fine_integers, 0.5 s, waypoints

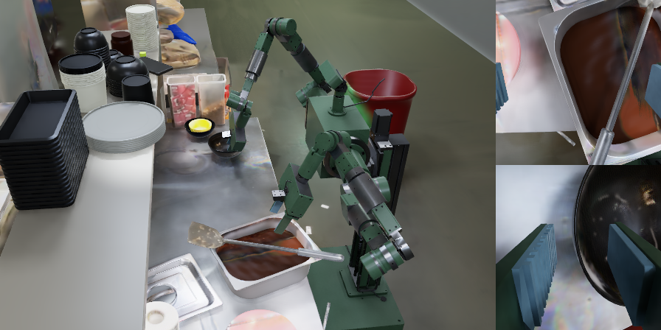R 384 -241 112, 24 -43 -87, -1 -90 44, 31. L 299 487 308, 41 0 -91, -1 -100 0, 85. Camera 500 1560 1243, -9 -82 -56, -99 11 0
38400,-24076,11171,26672,672,3218,3124,29858,48731,30817,30687,-78,6613,8533

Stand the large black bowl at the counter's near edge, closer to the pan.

39296,-25715,7301,26819,583,1855,3011,29858,48731,30817,30686,-78,6613,8580
